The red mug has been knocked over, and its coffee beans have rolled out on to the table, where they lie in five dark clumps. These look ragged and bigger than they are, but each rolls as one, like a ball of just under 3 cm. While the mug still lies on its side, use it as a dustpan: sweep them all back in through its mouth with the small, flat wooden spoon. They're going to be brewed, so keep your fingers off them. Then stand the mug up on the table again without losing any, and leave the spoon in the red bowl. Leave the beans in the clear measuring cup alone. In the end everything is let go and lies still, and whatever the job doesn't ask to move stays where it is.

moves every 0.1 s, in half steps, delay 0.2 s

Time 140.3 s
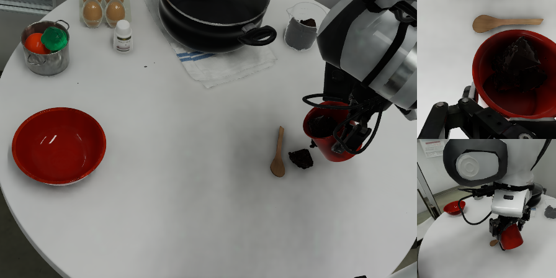C554 R586691396483599503519500598081e574537326

R470500510503498525490
R475502510504498522490
R481504511503500520490
R485508511502500516490
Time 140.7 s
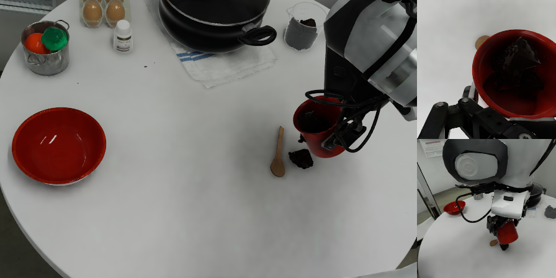C554 R580690396474596504517500599081e579536324

R485510511495496521490
R483510510489492525490
R488512514491494521490
R495516516487492519490
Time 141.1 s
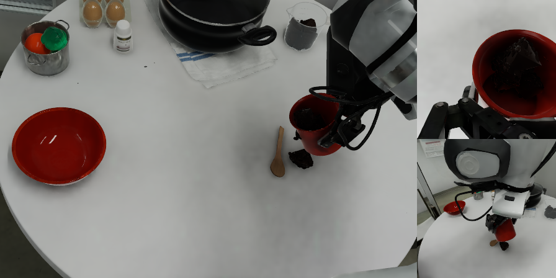C554 R578688396467594501514504599081e581537323

R498522514481490519490
R500526510477486519490
R507528510473486517490
R508532511470486517490
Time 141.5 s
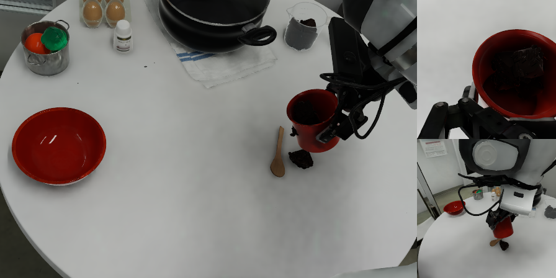C554 R576686396460591492508513599081e582539324

R507532512470486517490
R505534514472486516490
R503534515471488514490
R503534515480492510490
